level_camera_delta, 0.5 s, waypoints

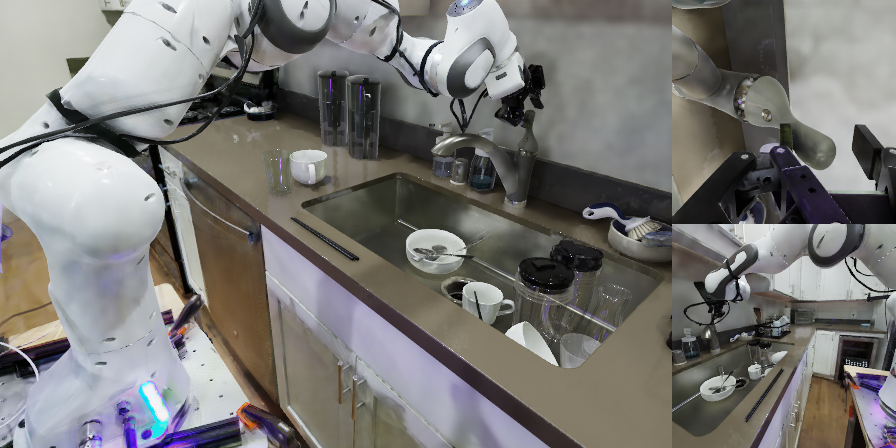R 452 231 949, 64 67 36, 59 -74 34, 49. Camera 467, -1 48 88, 100 1 0

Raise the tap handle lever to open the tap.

R500493501500500499499
